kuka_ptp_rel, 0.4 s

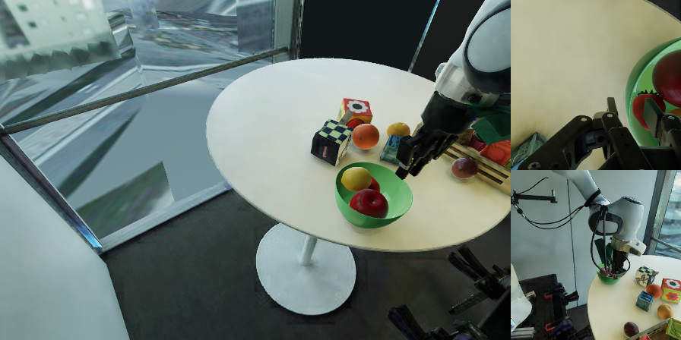R joints -1 3 -6 -144 18 144 -10, 461 -32 106, 1 17 -99, 17 97 17, 30. Camera 322 443 506, 57 -39 -72, -56 -83 0

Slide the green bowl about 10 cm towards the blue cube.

PTP_REL {A1 -0.08, A2 2.68, A3 0.82, A4 0.12, A5 1.73, A6 2.54, A7 -1.22}
GRIP(30.4)
